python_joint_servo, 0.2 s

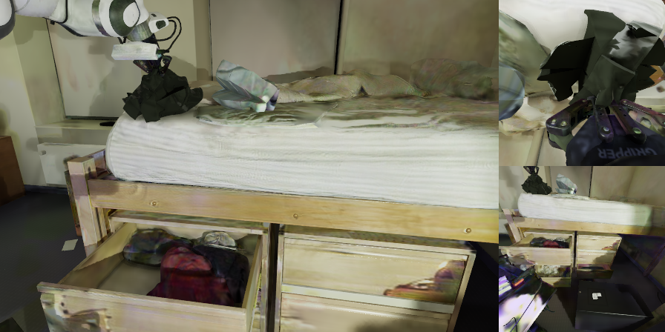R joints 35 22 -13 -72 9 132 -6, 739 350 116, 54 27 -80, -43 90 1, 5. Camera 70 -501 135, 78 55 -31, 58 -82 0
arm.servo_j([0.613, 0.392, -0.230, -1.261, 0.152, 2.309, -0.105])
arm.gripper.move(0.005)

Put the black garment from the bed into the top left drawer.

arm.servo_j([0.638, 0.307, -0.238, -1.239, 0.114, 2.202, -0.084])
arm.gripper.move(0.000)
